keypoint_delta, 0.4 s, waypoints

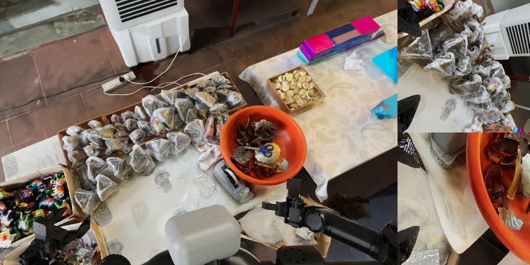R 350 1317 258, -4 95 31, 99 8 -10, 92. L -450 1142 203, 25 60 76, 95 0 -31, 92. Camera 1389, 1 91 42, 100 -1 0

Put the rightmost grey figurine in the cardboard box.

R402440526468460535467478575
